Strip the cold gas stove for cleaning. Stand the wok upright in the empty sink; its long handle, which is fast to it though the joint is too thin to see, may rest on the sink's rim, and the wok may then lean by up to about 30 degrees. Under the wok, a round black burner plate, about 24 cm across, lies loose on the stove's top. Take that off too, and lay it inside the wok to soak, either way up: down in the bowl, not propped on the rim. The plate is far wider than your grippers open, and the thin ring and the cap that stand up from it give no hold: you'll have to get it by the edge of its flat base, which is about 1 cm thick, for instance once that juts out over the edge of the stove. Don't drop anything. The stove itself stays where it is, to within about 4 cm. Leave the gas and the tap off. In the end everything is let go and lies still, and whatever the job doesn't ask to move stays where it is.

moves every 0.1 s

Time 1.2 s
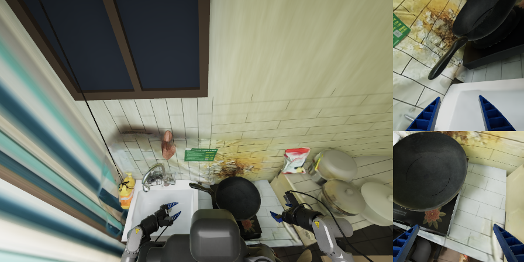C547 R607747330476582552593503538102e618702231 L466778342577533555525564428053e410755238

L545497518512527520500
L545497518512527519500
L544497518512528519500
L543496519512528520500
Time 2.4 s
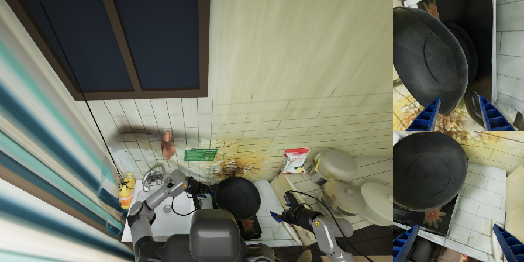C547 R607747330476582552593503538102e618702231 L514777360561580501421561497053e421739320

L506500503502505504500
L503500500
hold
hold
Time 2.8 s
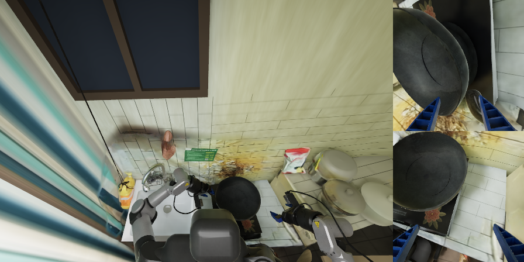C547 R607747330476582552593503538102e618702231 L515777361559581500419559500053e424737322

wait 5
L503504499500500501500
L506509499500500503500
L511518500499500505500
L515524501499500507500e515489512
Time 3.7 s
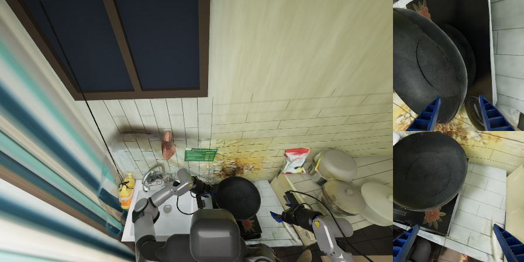C547 R607747330476582552593503538102e618702231 L518781361556583499417556500053e427737323

L516526500499500505500e514491510
L514525501
L514525501
L514525500
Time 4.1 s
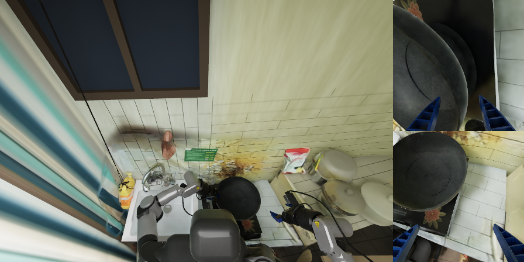C547 R607747330476582552593503538102e618702231 L525792361552585499415552500053e433737326

L511521500
L509517500
L506511500
L503507500
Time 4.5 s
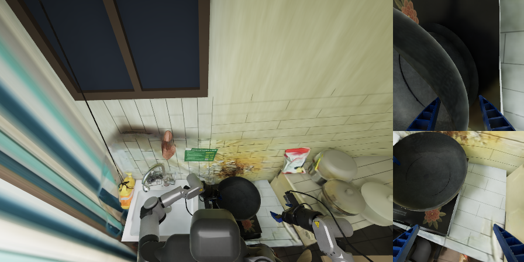C547 R607747330476582552593503538102e618702231 L528798360552586499414552499053e437740325

L501503501500500501460
L500502500500500500460
L500500500500500500462
L500500501500499500481
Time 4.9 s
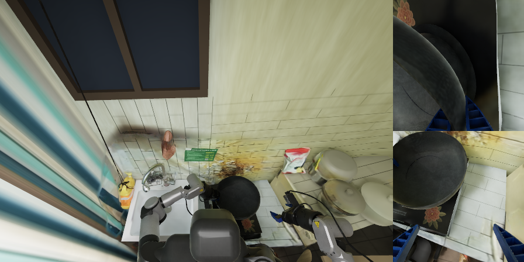C547 R607747330476582552593503538102e618702231 L527800360550586498414550499013e437740325

L502498502501499499486
L503496502501500498489
L503495502501500498489
L503495502500500499489
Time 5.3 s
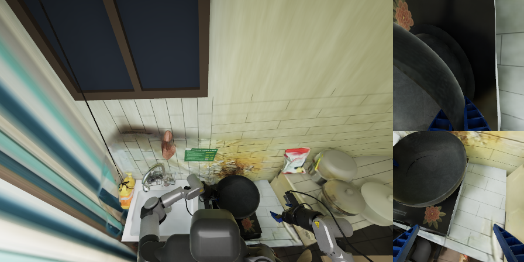C547 R607747330476582552593503538102e618702231 L527800360550586498414550499011e437740325

L503496502
L502497501
L501498500
hold
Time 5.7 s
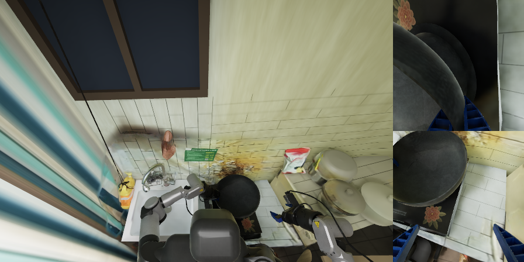C547 R607747330476582552593503538102e618702231 L528799360551586498414551499011e437740325

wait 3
L500498499
L500496498500499501490
L498490495500498502490
L497486494500498503490
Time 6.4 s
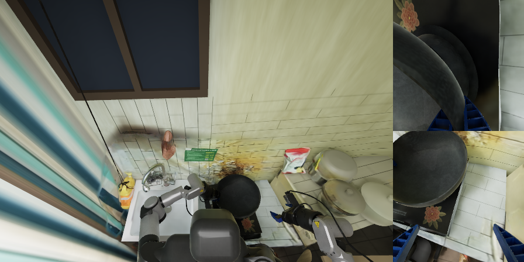C547 R607747330476582552593503538102e618702231 L528796359549587498413549497011e436738326

L492482489500497503490
L489479486500495503490
L479481483500493504490e475483500
L471484481501491503490e467481497
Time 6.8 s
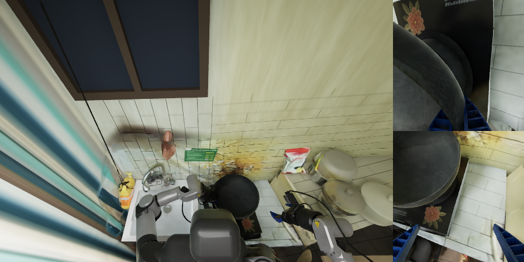C547 R607747330476582552593503538102e618702231 L522788352546589502412546488011e429734326

L459493479501490503490
L452500477501489503490
L445504475500488503490
L443504475500488502490
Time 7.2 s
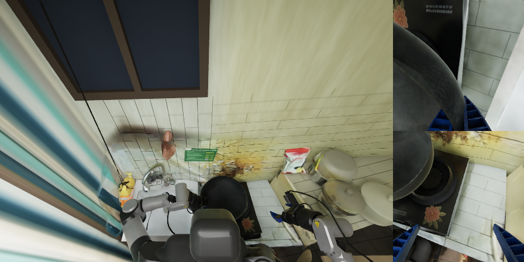C547 R607747330476582552593503538102e618702231 L505786344542590508413543476011e413731319

L443505476500488501490e449483460
L443505477501487501490e451477455
L442508480501489502490
L442509481500491503490
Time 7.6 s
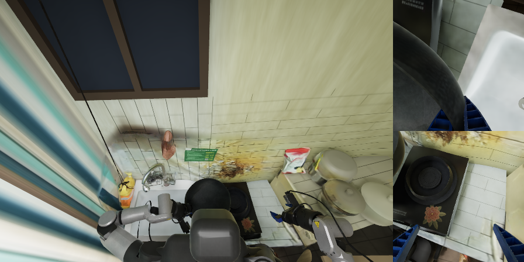C547 R607747330476582552593503538102e618702231 L479788334539591516418542460011e391720300

L442511484500492503490
L441512487499494503490
L441514489499495504490
L440515491499496504490e493458465
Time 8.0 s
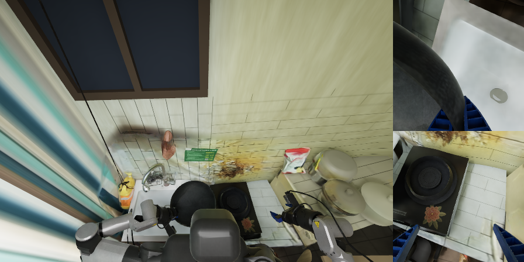C547 R607747330476582552593503538102e618702231 L457792330535592519420540455011e382703283

L439516491498497504490
L440517490498496504490
L442518491499496504490
L445519489498497504490
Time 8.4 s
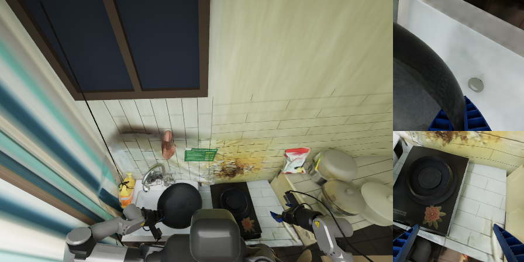C547 R607747330476582552593503538102e618702231 L435798328531593519420537453011e382690275

L451521490498497505490
L456522492499497505490
L464523493499498505490
L468524494499499505490
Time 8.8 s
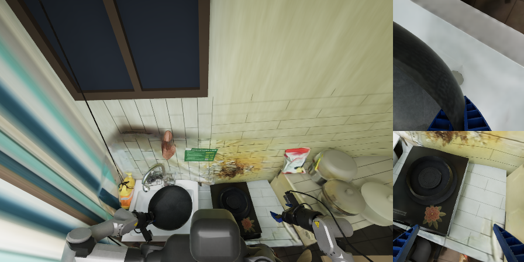C547 R607747330476582552593503538102e618702231 L419806328525595520419532451011e382689274

L477522495500500504490
L482519495500499504490
L487513495
L490509495
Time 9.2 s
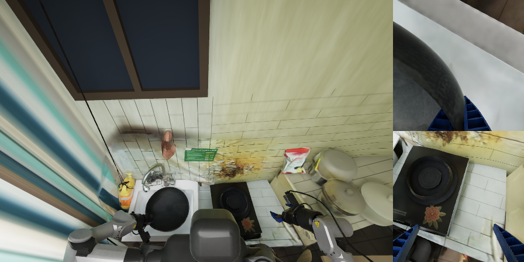C547 R607747330476582552593503538102e618702231 L413812327522595521418529452011e381693274

L493505496
L495503496
L496503495
L496503495
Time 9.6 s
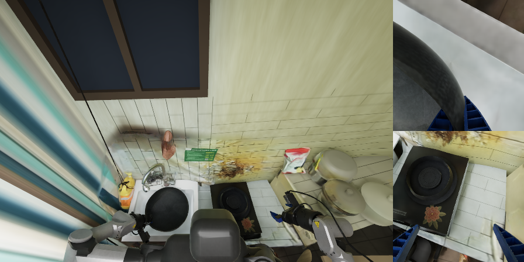C547 R607747330476582552593503538102e618702231 L413812327522595521418530452011e381694274

L496503495
L496502496
L497502497
L498501498
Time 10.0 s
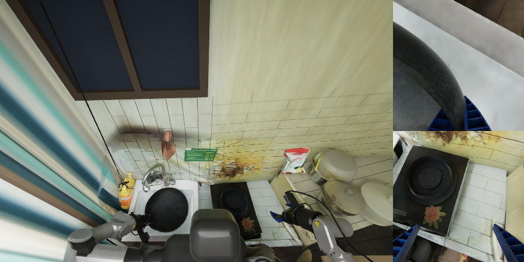C547 R607747330476582552593503538102e618702231 L412813327521595521418529451011e381694274

L498501498
L499500499
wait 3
L500501500
L500503500
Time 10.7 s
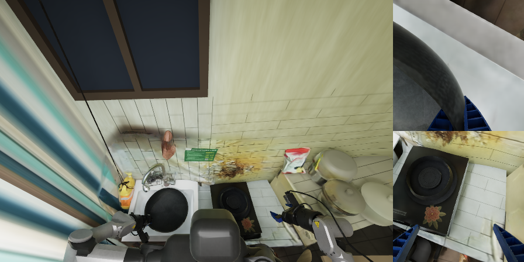C547 R607747330476582552593503538102e618702231 L412813326521596521418529451011e381694274

L500504500500500501490
L501504500
L502503500
L502504500
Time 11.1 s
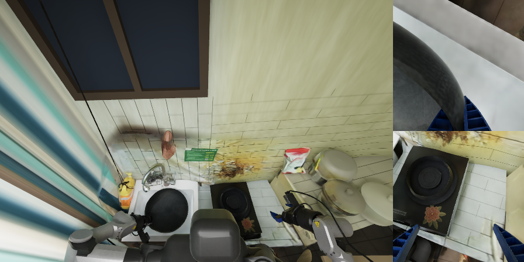C547 R607747330476582552593503538102e618702231 L412814326520596521417528451011e381695274

L500504500
L500504500499500500490
L500504500
L501503501
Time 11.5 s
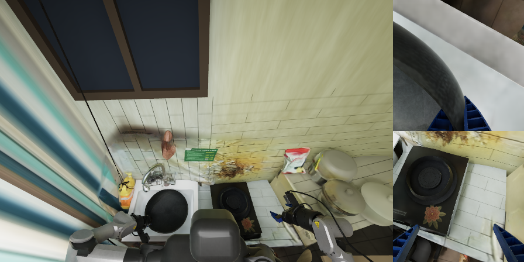C547 R607747330476582552593503538102e618702231 L411816326520596519417527451011e381697274

L501502502
L501503502500500501490
L501504502
L502504502
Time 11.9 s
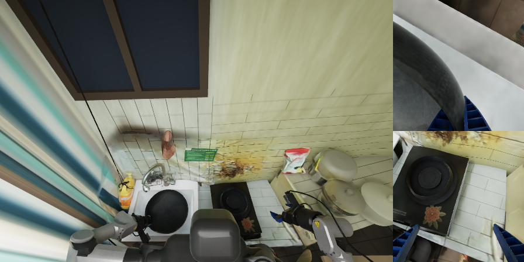C547 R607747330476582552593503538102e618702231 L411817326518596519417526451011e381698274

L502503503
L500502502
L500502501
L500503501
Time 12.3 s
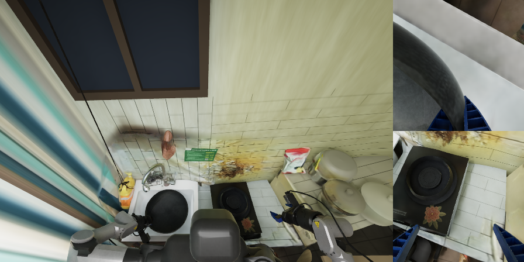C547 R607747330476582552593503538102e618702231 L411818326518596519417526450011e380700274

L501504501
L501505501500501501490
L501504500
L501503501
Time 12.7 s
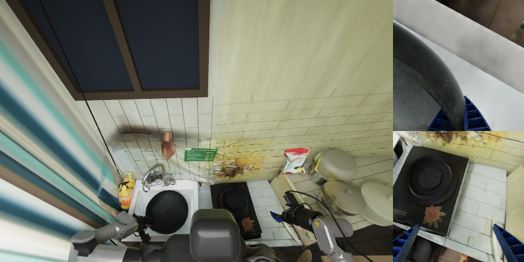C547 R607747330476582552593503538102e618702231 L411820326518597519416525451011e380701274

L501502502
L501503502
L501504501
L501504501
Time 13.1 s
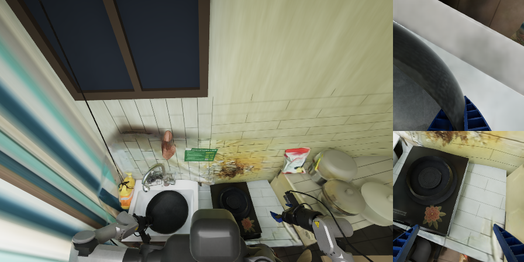C547 R607747330476582552593503538102e618702231 L411821326518597519416525451011e380703274

L501504501
L501503500500500501490
L501503500
L502503500
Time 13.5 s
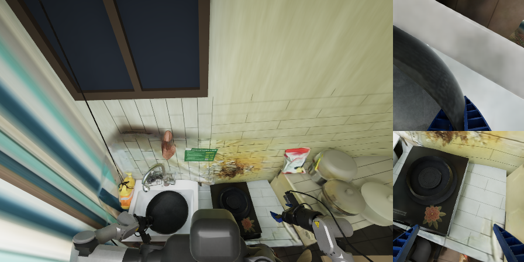C547 R607747330476582552593503538102e618702231 L411822326517597519416524451011e380704274

L502504501
L500504501
L500504500
L501504500
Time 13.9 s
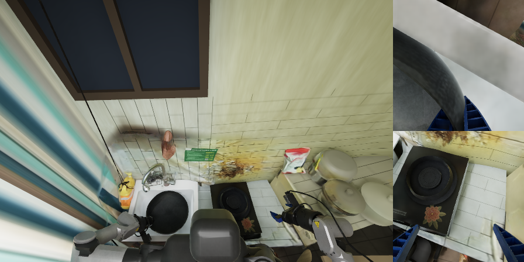C547 R607747330476582552593503538102e618702231 L411824326517597519416524451011e380705274

L501505500
L501505500
L500504500
L501504500
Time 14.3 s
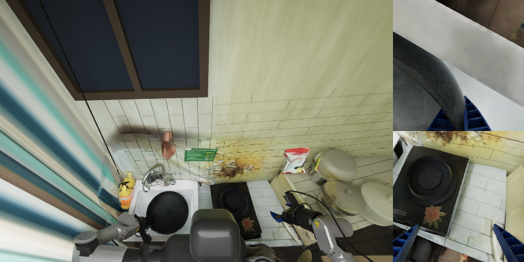C547 R607747330476582552593503538102e618702231 L411825326517597519416524451011e380707274

L501504500
L501504500
L500504500
L501505500
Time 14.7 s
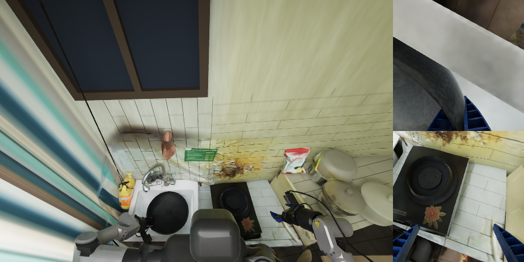C547 R607747330476582552593503538102e618702231 L411827326517597519416524451011e380708274

L501504500
L501504500
L500504500
L501504500
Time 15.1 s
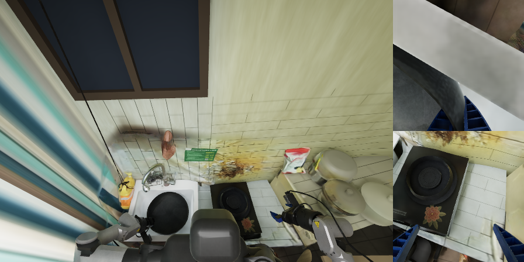C547 R607747330476582552593503538102e618702231 L411828326517597519416524451011e380710274

L501504500499500501490
L501505500
L500500500
hold
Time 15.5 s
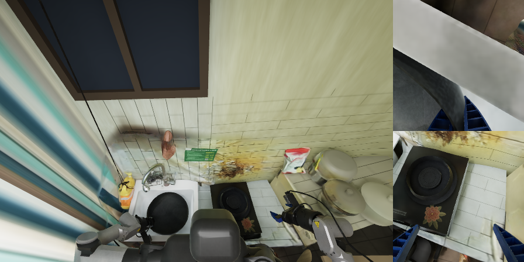C547 R607747330476582552593503538102e618702231 L411828326515597518415522452011e380710275

L501502501
L501502501
hold
hold
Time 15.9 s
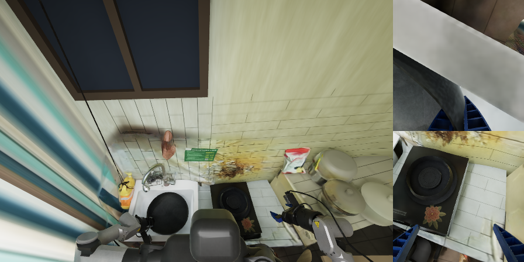C547 R607747330476582552593503538102e618702231 L411828326515597518416522451011e380710275

R500500500500500500478 L501501501500500500529
R500500500500500500478 L501501501500500500529
R500500500500500500488 L500502499500500500522
L499502497499500500505
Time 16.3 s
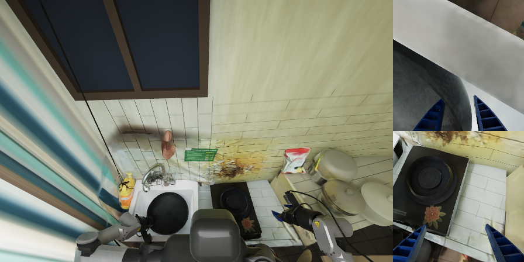C547 R607747330476582552593503538081e618702231 L412828327516597519416524452039e380710275

L499502496
L499502497
hold
R499503502500498500483 L499495498
